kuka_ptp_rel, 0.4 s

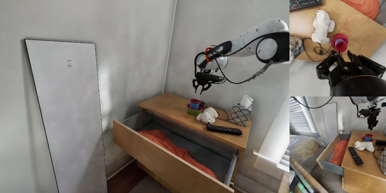R joints -21 44 -11 -73 11 128 26, 699 -386 181, 18 -9 -98, 86 49 11, 35. Camera 172 595 507, 71 -60 -36, -62 -78 7

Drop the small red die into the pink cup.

PTP_REL {A1 -0.02, A2 -0.11, A3 0.01, A4 -0.04, A5 0.19, A6 0.12, A7 -0.36}
GRIP(60.6)
